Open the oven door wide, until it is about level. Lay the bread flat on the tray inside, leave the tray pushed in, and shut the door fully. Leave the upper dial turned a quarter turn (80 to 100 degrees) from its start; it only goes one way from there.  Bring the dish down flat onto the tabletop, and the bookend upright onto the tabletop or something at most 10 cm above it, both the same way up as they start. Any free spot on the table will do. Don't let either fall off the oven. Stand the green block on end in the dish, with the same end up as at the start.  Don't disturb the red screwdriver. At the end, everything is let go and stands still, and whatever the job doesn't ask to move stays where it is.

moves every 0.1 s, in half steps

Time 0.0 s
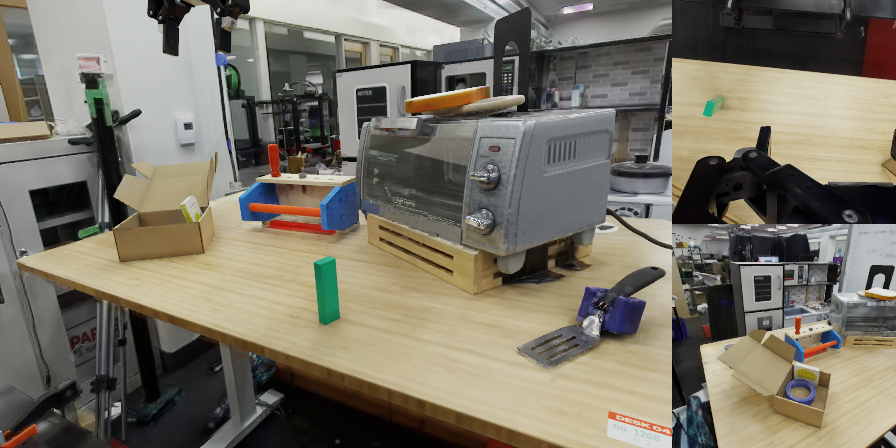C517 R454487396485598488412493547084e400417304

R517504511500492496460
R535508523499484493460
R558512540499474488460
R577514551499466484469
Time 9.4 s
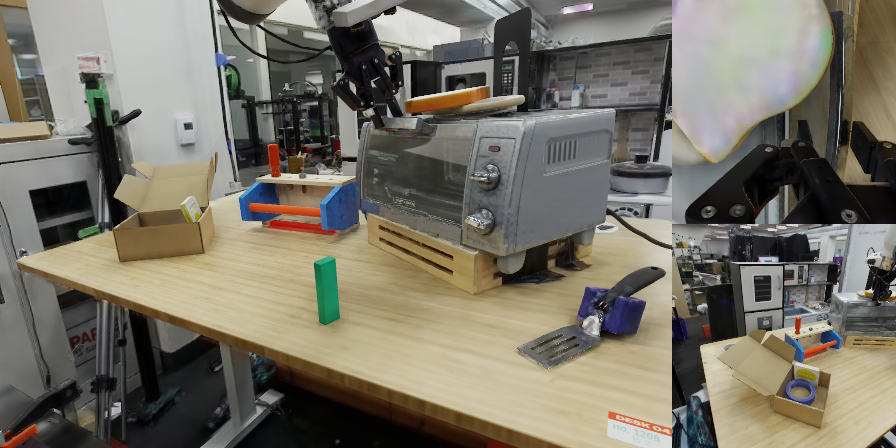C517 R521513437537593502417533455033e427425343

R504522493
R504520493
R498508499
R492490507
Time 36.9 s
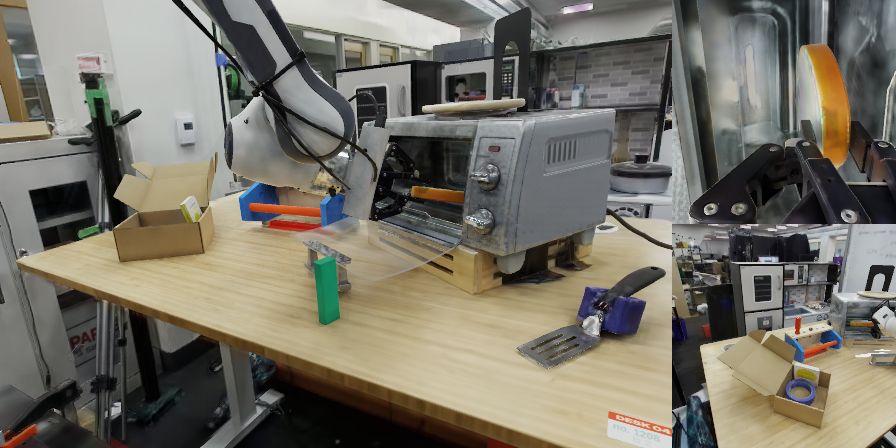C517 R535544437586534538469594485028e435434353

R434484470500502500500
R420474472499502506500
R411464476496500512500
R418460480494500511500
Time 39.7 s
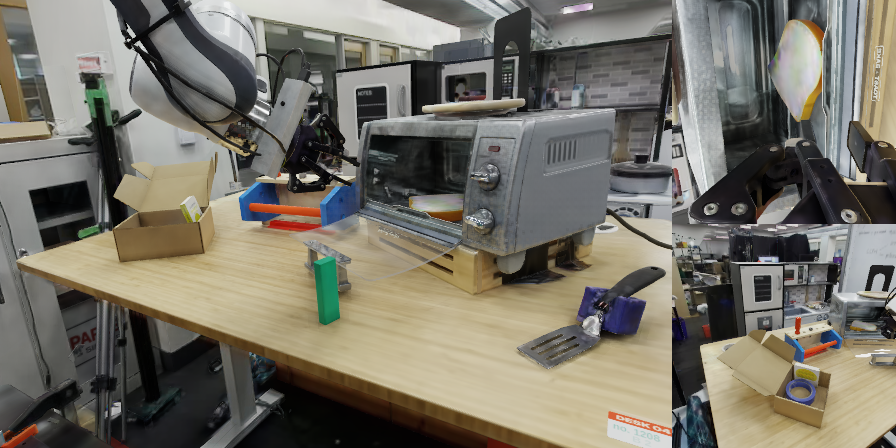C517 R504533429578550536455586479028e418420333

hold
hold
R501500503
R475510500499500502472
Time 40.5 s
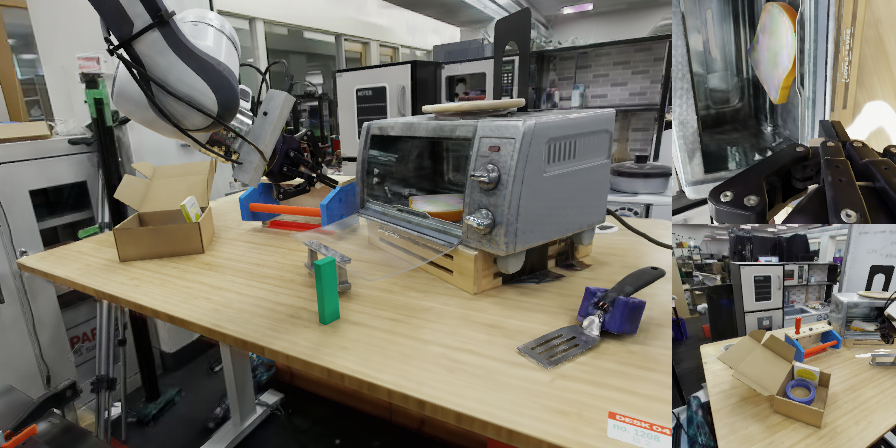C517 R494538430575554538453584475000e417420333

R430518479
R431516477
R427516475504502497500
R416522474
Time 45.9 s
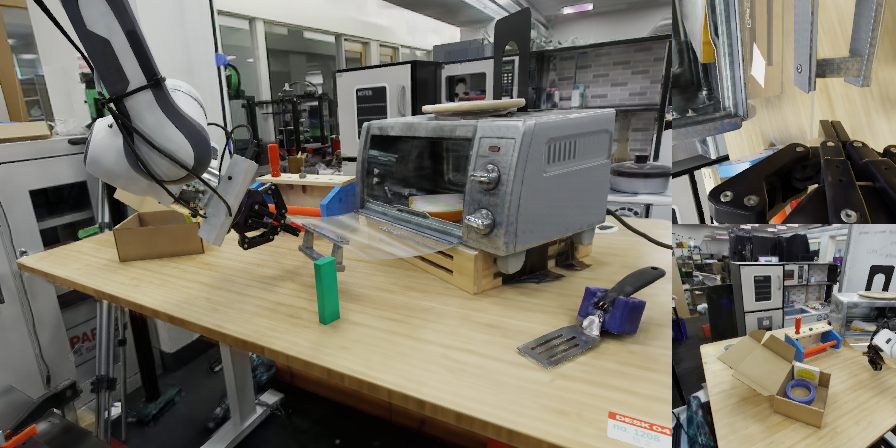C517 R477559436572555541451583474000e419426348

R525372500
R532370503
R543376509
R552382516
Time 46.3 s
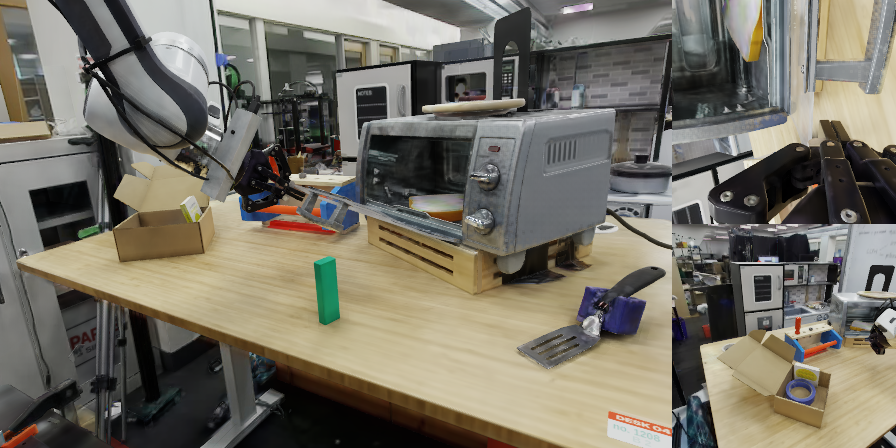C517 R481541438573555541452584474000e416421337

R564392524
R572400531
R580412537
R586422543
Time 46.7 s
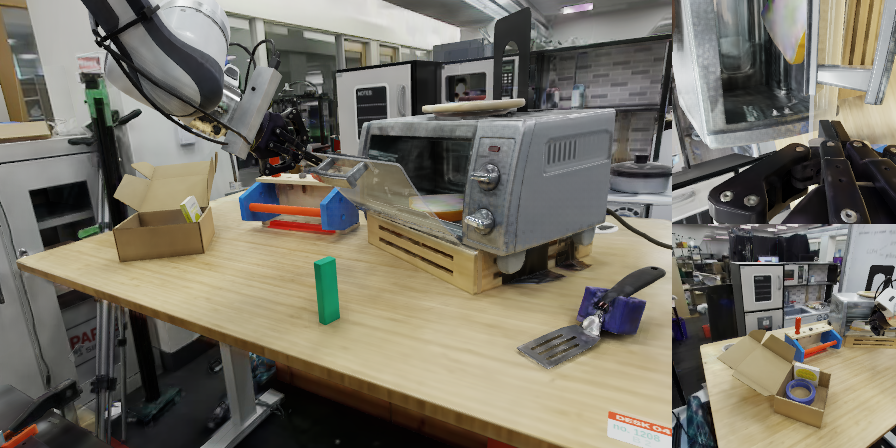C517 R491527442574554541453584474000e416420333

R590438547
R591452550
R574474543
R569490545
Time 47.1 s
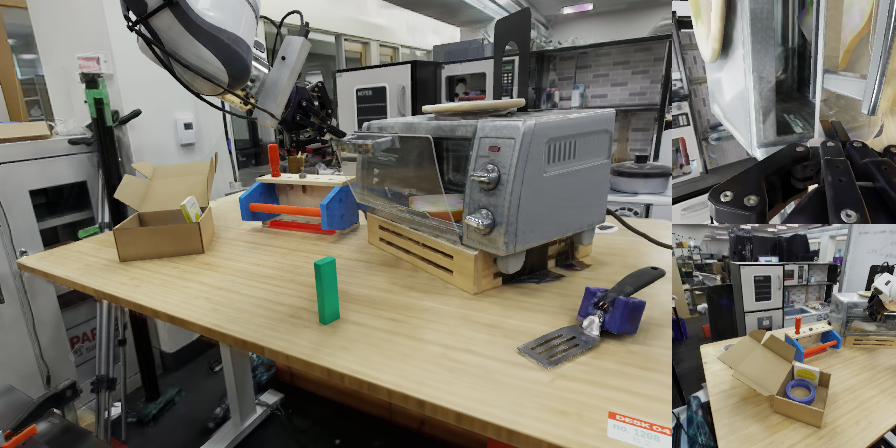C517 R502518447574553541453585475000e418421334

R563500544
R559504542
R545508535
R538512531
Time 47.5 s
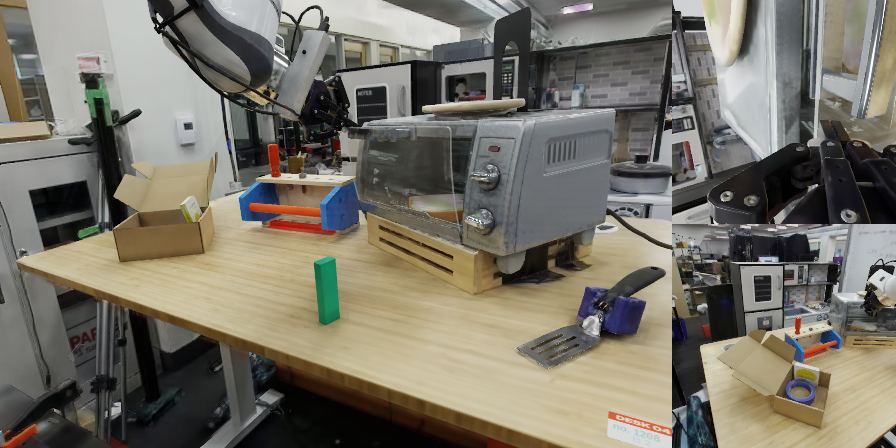C517 R509516451574553541453585475000e421422338

R533514528
R534512527
R536510526
R536512526
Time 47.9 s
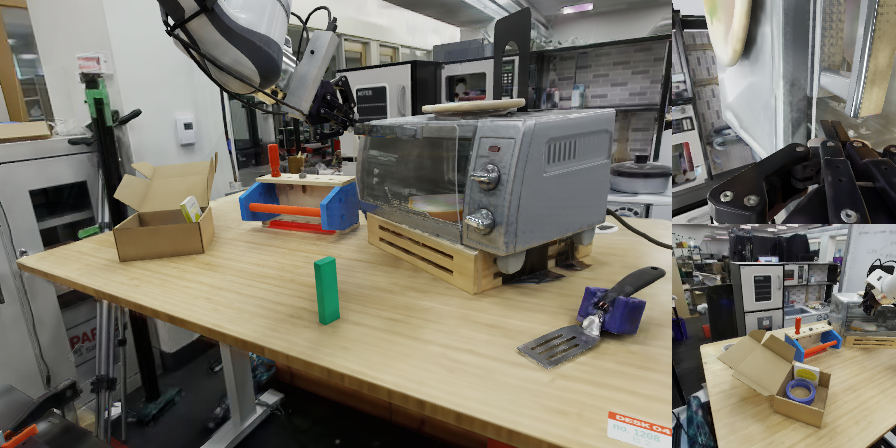C517 R512516453574553541453585475000e423423340

R533512524
R531512523
R529514522
R522514518
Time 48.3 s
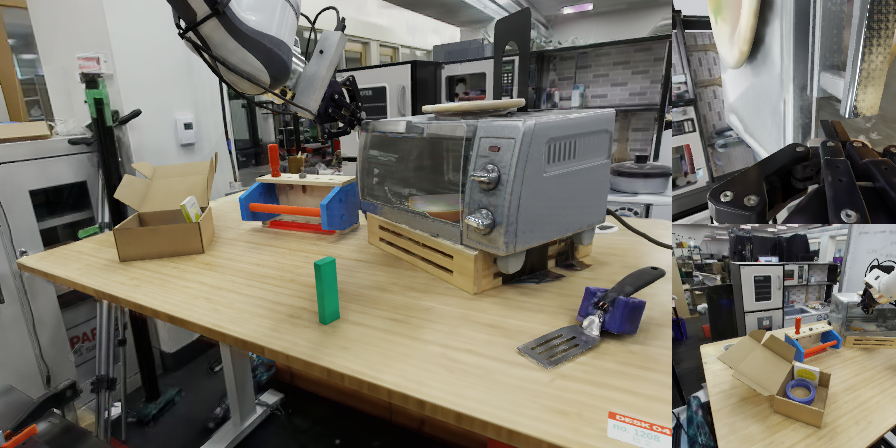C517 R515516455574553541453585475000e425424342

R517514516
R510512512
R506512510
R504512509
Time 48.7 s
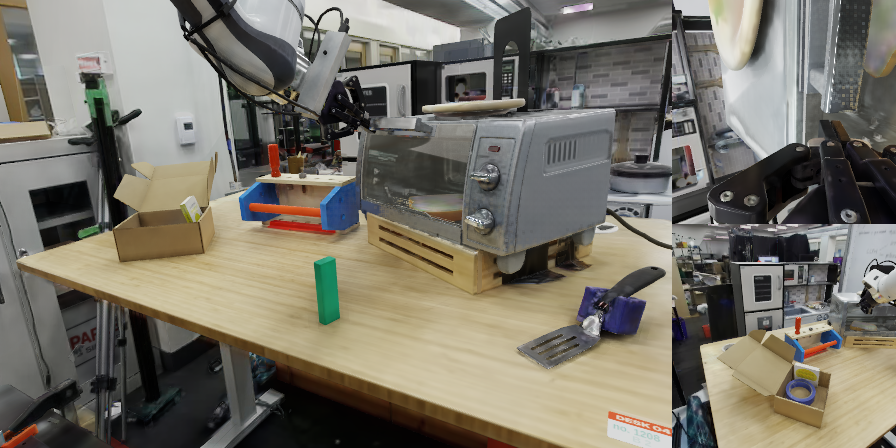C517 R516517455574553540453585475000e426425343

R504512509
R504510509
R503508508
R499504506
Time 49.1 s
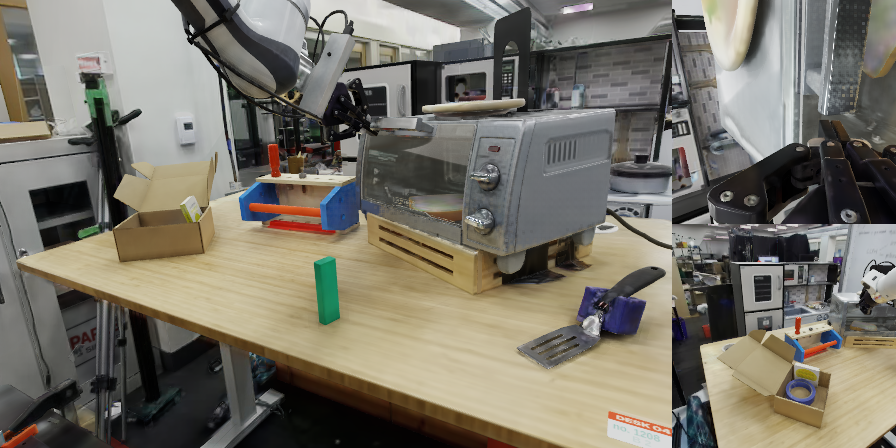C517 R517518456574555540452584474000e426426344

R498500504
hold
hold
hold
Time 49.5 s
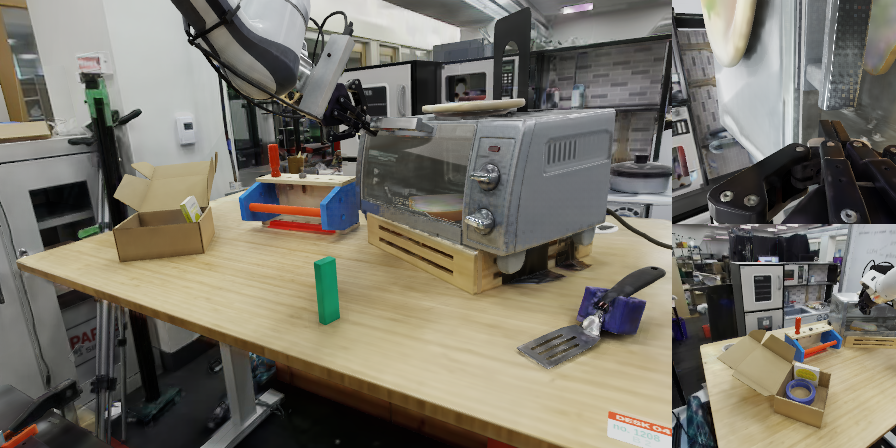C517 R517518457573555540452584473000e426426345

hold
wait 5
R480482487500500500528
R462466478500500500528
R436442462500500500525
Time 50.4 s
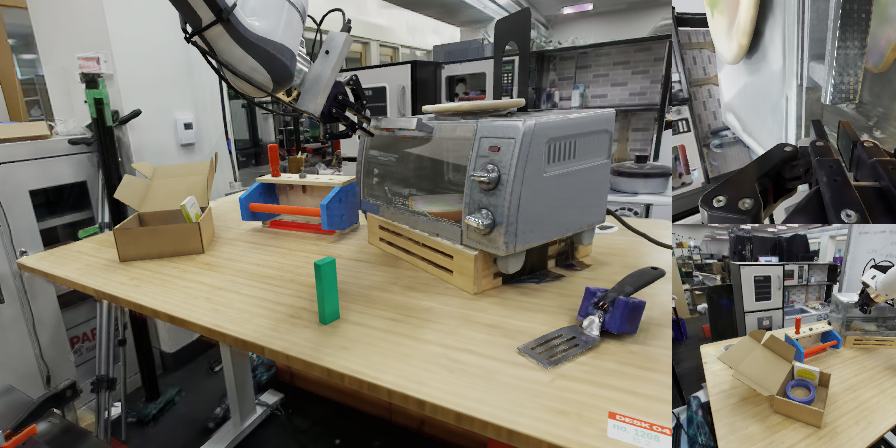C517 R515516457573555540452583473017e425425343

R417426448500500500515
R426420425498514504506
R442420409496528507500
R469434400493540510500
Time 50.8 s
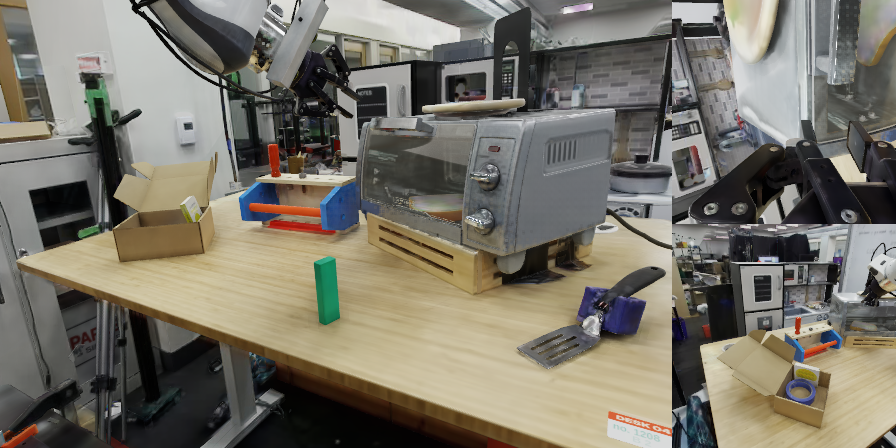C517 R507506452573557538448582477027e418420334

R487448400490546511500
R519472411490544511500
R548490426490540511500
R555500443491530509500
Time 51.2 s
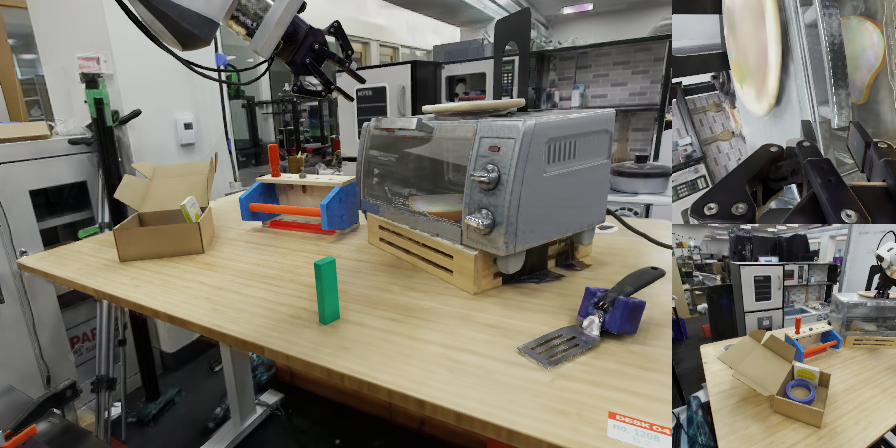C517 R510499439575563519438577488027e414418328

R569510466494520503500
R575516485495512502500
R576524497496508500500
R570526505496506500500
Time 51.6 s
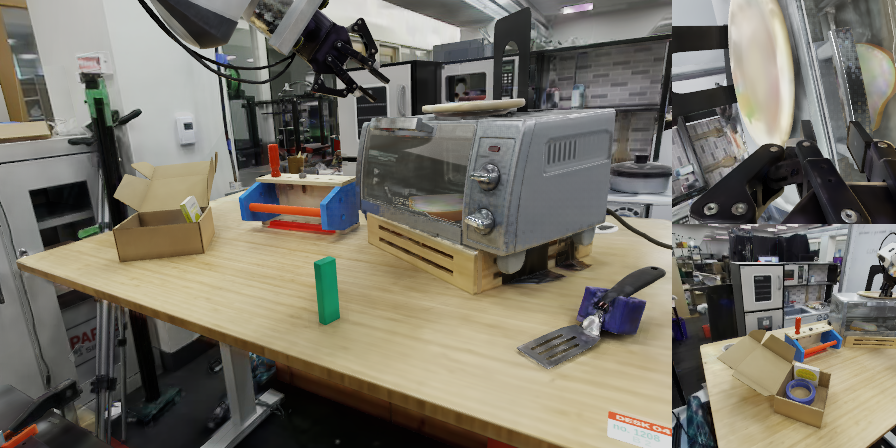C517 R519500435575565512436576491027e417419330

R555522511
R547518513
R539514511
R536512510
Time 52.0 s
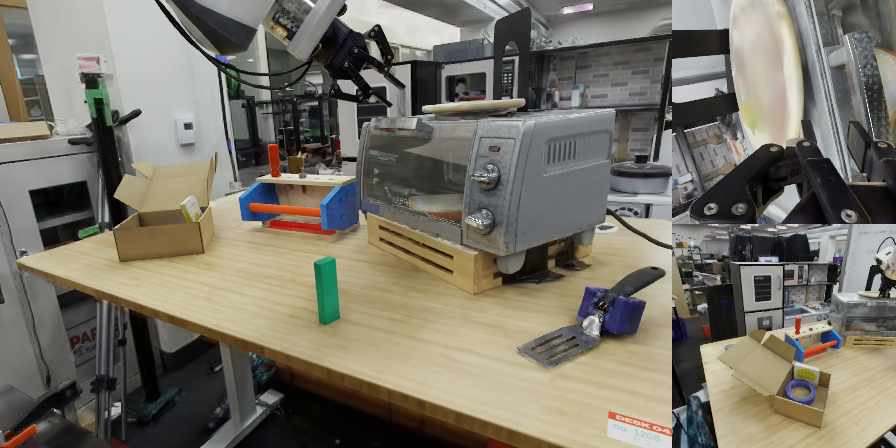C517 R525503435575565511436576491027e420421334

R532510508
R530510507
R530510507
R530510507
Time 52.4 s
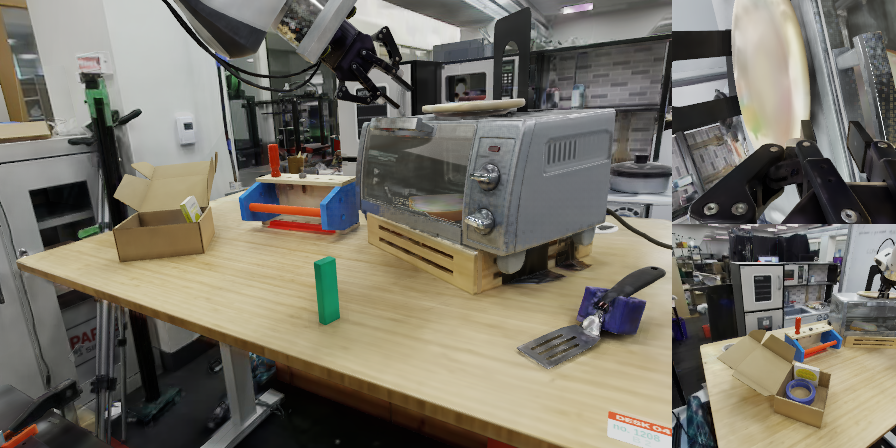C517 R528503436575565511436576491027e421421335

R526508507
R520508508
R514506507
R511504506
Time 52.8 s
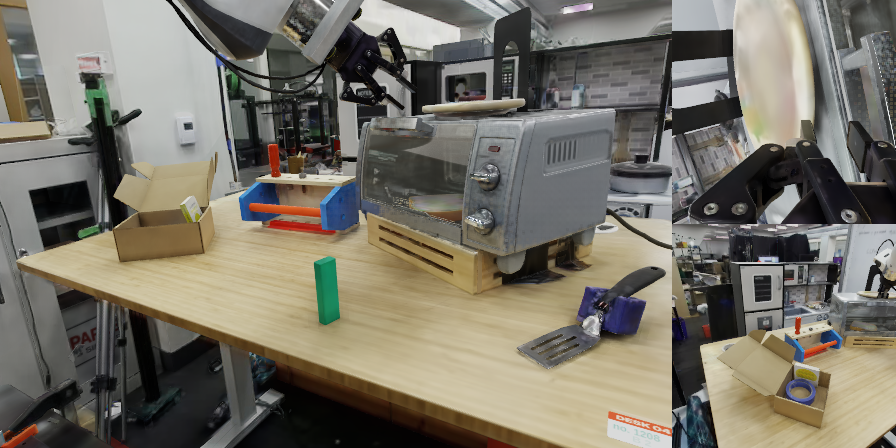C517 R529504436575565511436576491027e422422336

R511504506
R509504505
R509504505
R507504504
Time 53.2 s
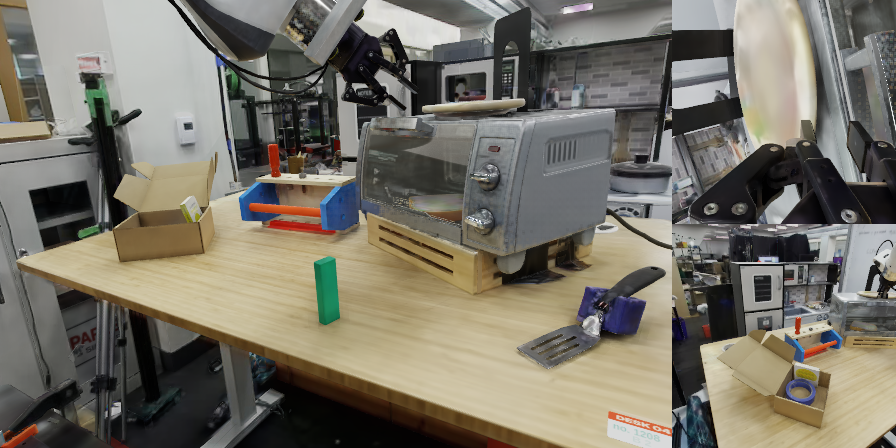C517 R530504436575565511436576491027e423422337

R504502502
hold
hold
hold
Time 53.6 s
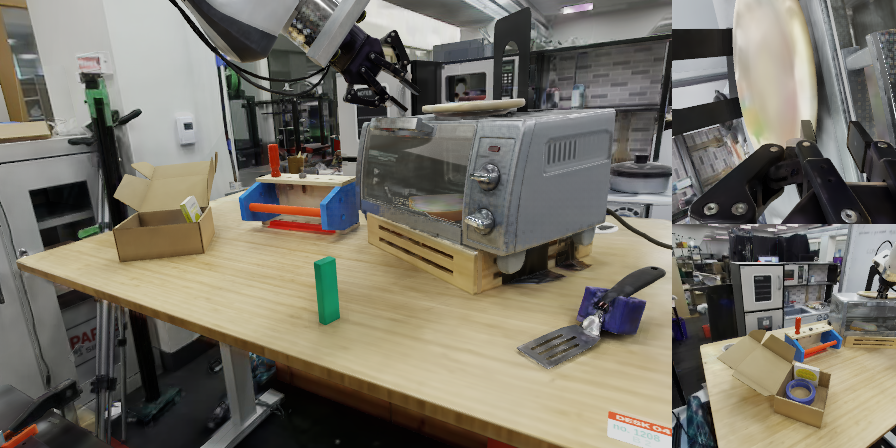C517 R531505437575565511436576491027e423422337

hold
hold
hold
hold
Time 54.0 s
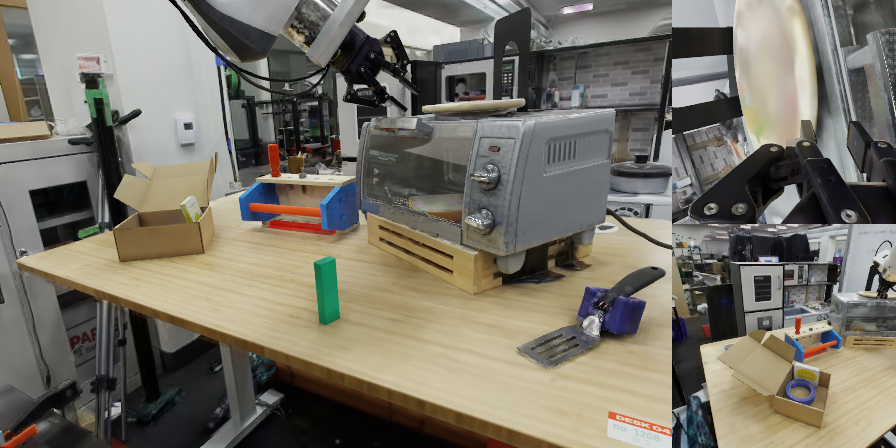C517 R531505437575565511436576490027e423422337

hold
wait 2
R513506498
R529514497
R526514498
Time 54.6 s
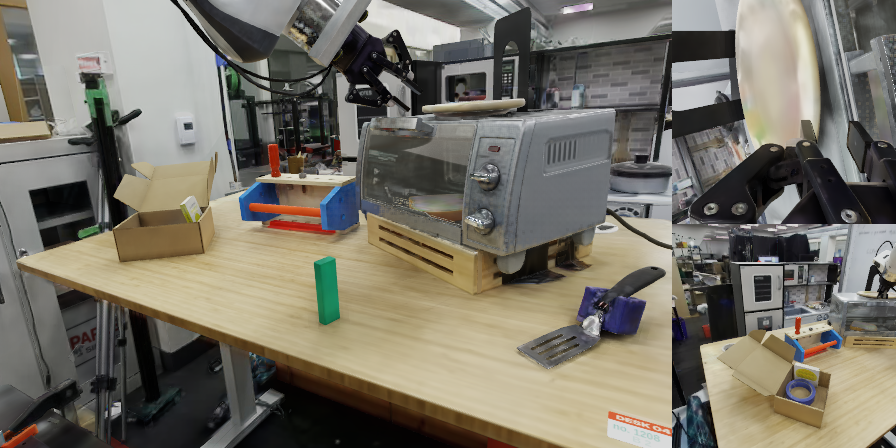C517 R532505436576564511436576490027e423422337

R532516503
R536516510
R530512511502498501500
R532510512
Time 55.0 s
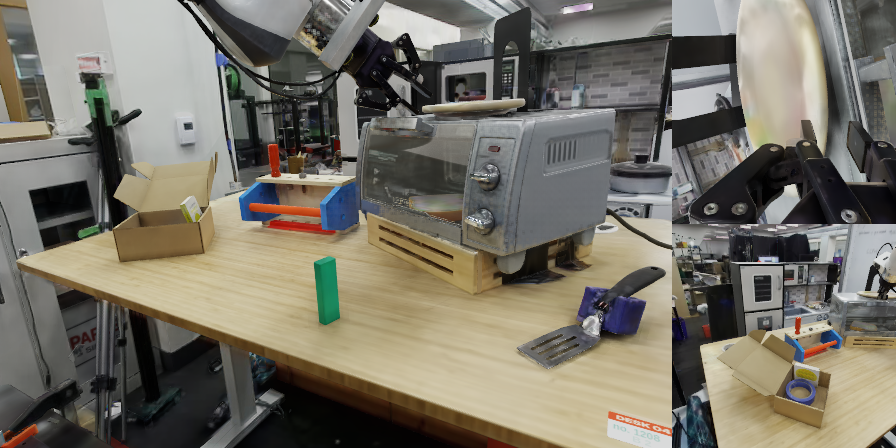C517 R535506435576565511436576491027e425423339

R530510511
R530508511
R524508510
R522508509
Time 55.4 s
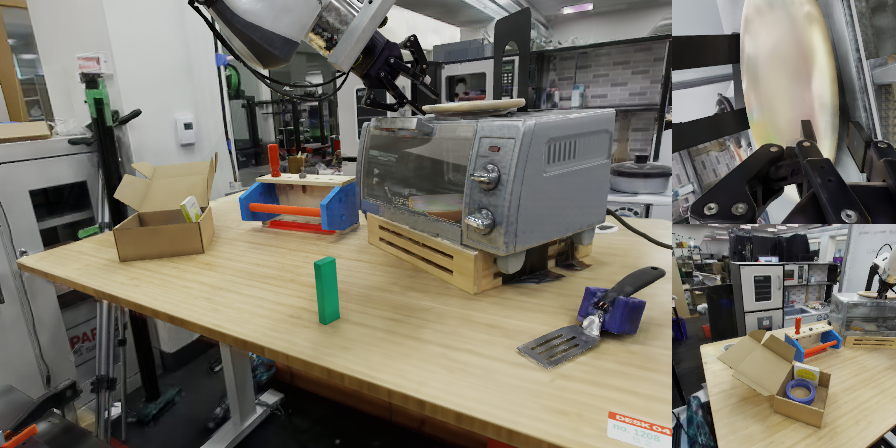C517 R539507436576564511436576491027e427424340

R522508509
R525508508
R527508509
R521508507
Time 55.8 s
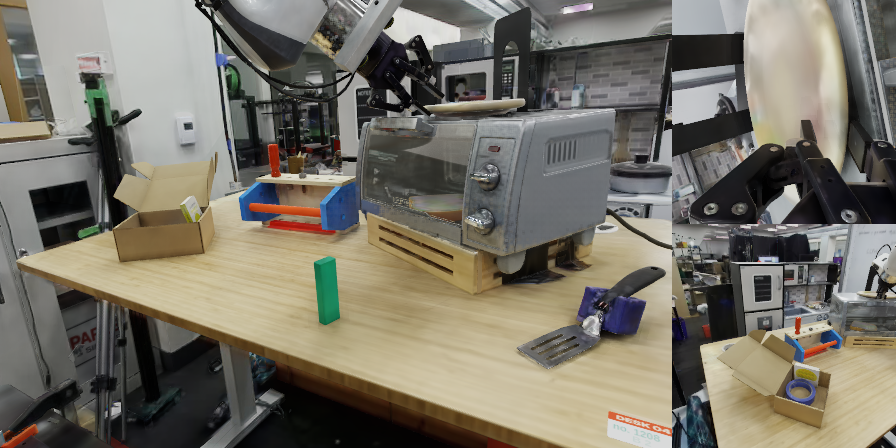C517 R541507437576564511436577490027e428425341

R516508508
R510506507
R508504506
R506504505
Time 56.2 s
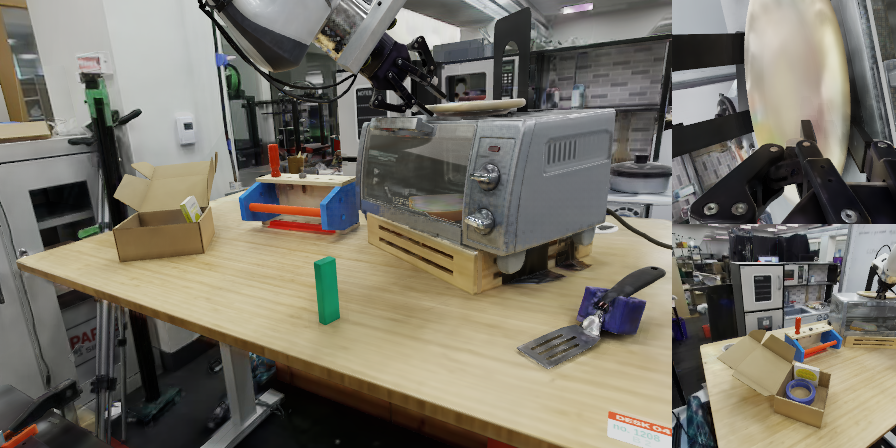C517 R542507437576564511437577490027e429425342

R506504505
R506506505
R503506504
R500504504
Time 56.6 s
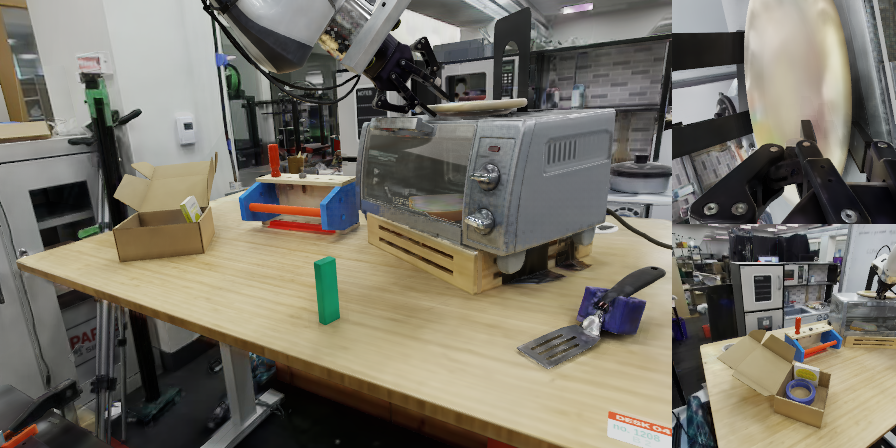C517 R543508437576564512437577490027e430426342

R496502503
hold
hold
hold
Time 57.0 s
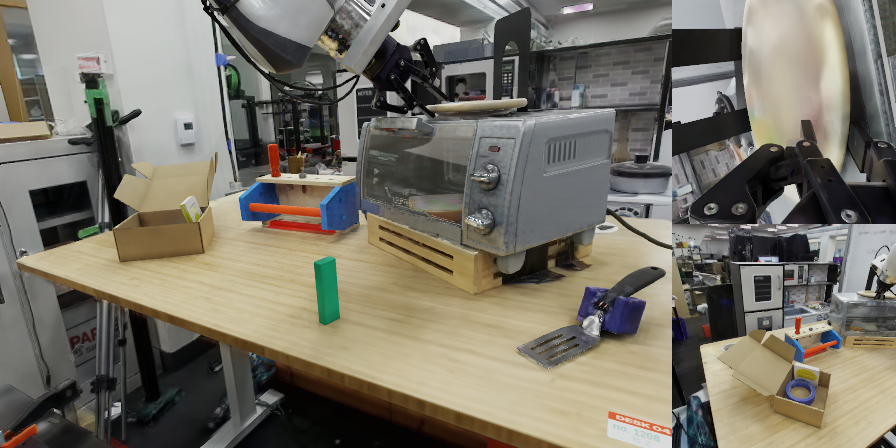C517 R543508438575565512436576490027e430426343

hold
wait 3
R499500497500500500472
R499500497500500500472
R499500497500500500476
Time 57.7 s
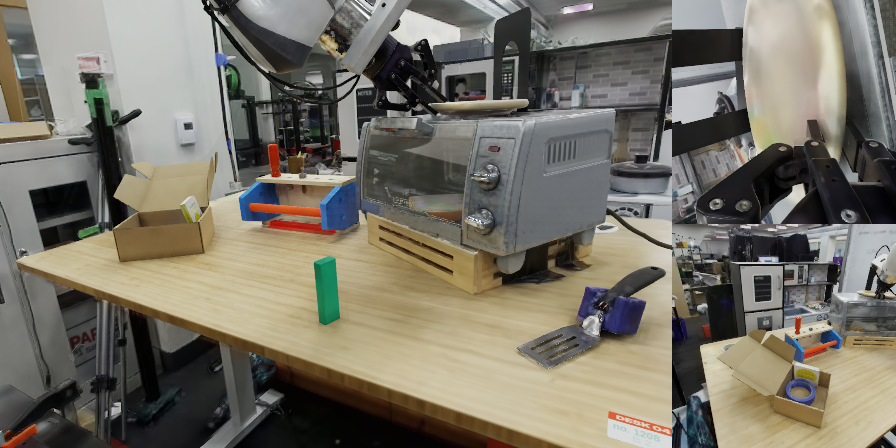C517 R543508438575565512436576490018e430426343

R499500497500500500482
R497504496500500500482
R497504496500500500482
R497504496
R497504496
R497504496
R497504496
R497504496
R497504496
R494488495502500492490
R489474494501500485490
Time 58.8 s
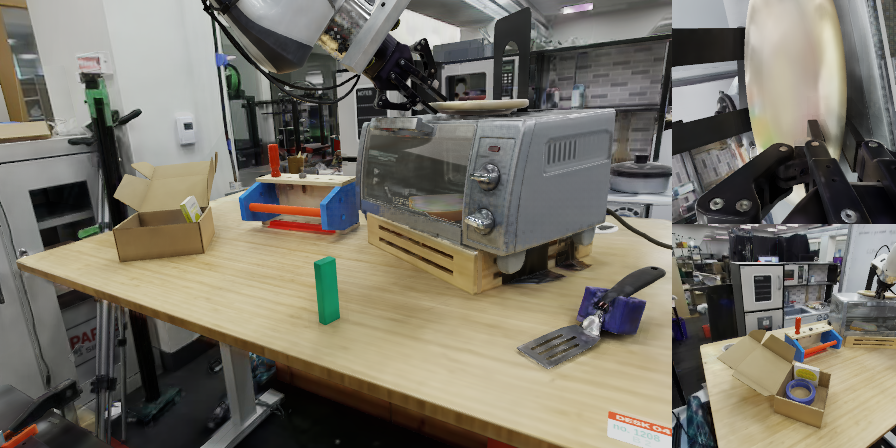C517 R543508438576563512438577489017e429426342

R485456494505502478490
R482440495505502473490
R480434494506502471484
R480432494506504471486
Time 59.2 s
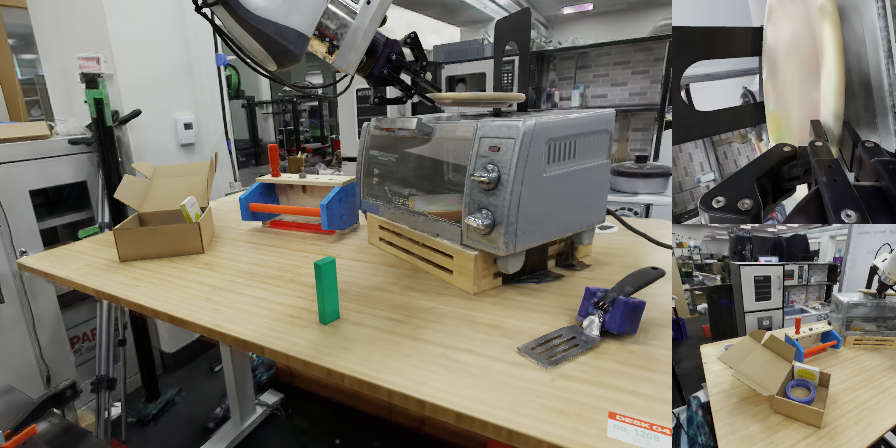C517 R541503438583554514447584490013e427424341

R488442494505504478486
R494452495504504484487
R500460496503504490490
R504466497502504492490
